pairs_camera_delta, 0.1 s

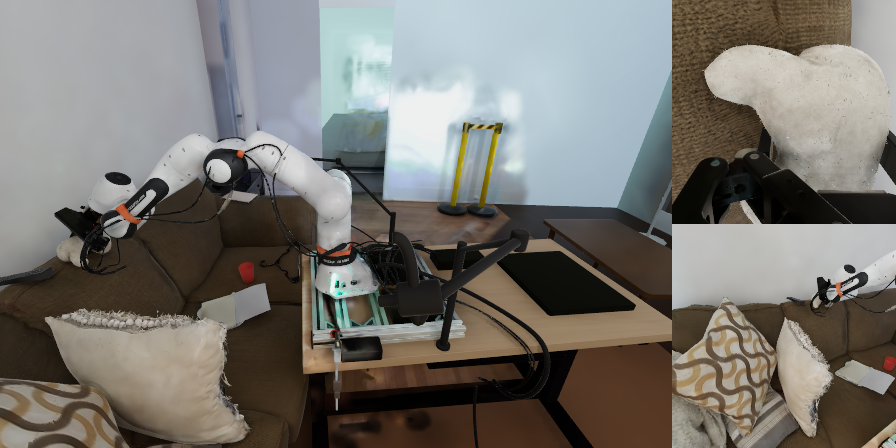R -908 75 1155, -66 64 40, -72 -69 -8, 76. Camera 992, 0 -90 -43

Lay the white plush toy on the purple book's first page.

position x=+57 y=-24 z=-6 rotation rx=+0.6 ry=-1.5 rz=-2.5 grip=-40
